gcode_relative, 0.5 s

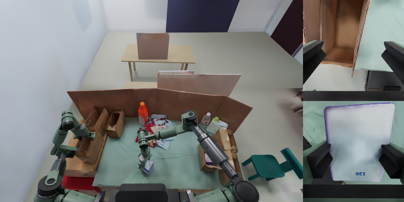R 283 17 124, 0 0 -100, 84 -54 0, 59. L 414 457 270, 1 0 -100, 4 -100 1, 75. Camera -77 -31 1254, 67 0 -75, -1 -100 -1

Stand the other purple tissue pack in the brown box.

T1 G91 G1 X64.1 Y-95.0 Z50.6 A-3.2 B-0.9 C4.4 S17.9
